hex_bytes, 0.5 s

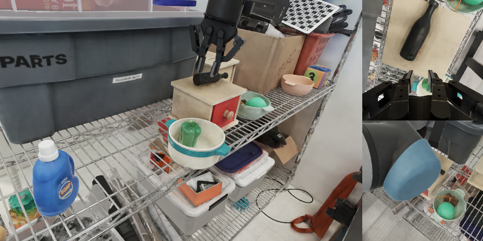R 80 171 549, -13 99 -4, 89 10 -45, 26. Camera 346, 5 51 86, 100 -9 0

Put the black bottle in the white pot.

BAF7DE7787F166DD3CB18
